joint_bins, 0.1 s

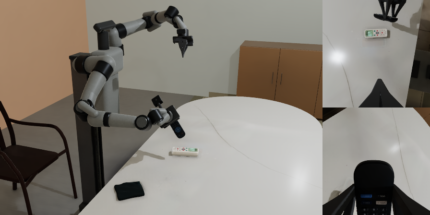R joints -6 52 -1 -104 21 -39 -87, 424 -164 190, -5 88 -48, 75 35 56, 42. L joints -91 61 -51 -115 54 54 -60, 407 62 456, 16 -53 -83, -98 -20 -6, 0. Camera 918 -1652 822, -32 88 -34, 94 34 0

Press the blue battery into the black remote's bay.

123 128 125 132 116 121 127 80 128 128 128 128 128 128 128 0
